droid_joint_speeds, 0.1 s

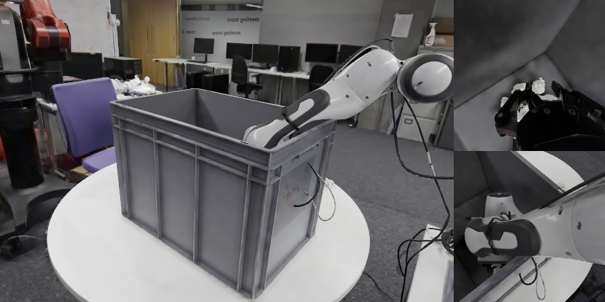R joints 6 41 8 -99 29 123 28, 563 245 75, -32 43 -84, 59 79 18, 54. Camera 185 886 649, 56 -74 -37, -78 -62 5

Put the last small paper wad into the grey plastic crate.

[-0.01, -0.17, -0.05, 0.04, -0.09, -0.21, 0.05, 0.38]
